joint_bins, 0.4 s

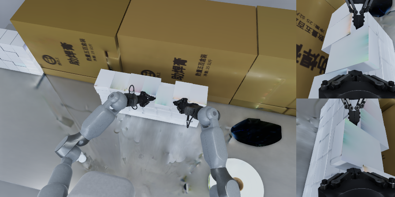R joints -2 46 -18 71 -1 4 -59, 715 -156 316, 50 59 -63, 76 6 65, 2. L joints 5 -72 13 -71 19 14 51, 718 -44 317, 55 -63 -54, -75 -8 -66, 1. Camera 7 -169 1511, 50 12 -86, 22 -98 -1

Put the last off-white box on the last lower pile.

117 112 132 146 136 127 131 8 139 141 125 106 124 132 129 7
